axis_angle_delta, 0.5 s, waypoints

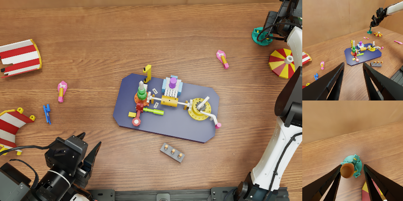R 595 -422 103, 62 -16 -76, -26 -96 -1, 49. L 141 181 279, 79 -45 -41, -50 -86 -2, 43. Camera 30 36 886, 33 -1 -94, -2 -100 0

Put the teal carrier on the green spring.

right position: 0.7 -0.1 -1.0; rotation: -0.27 0.15 0.95 0.1; gripper: 5.0
left position: 0.0 0.0 0.0; rotation: 0.07 -0.88 -0.48 0.2; gripper: 4.3
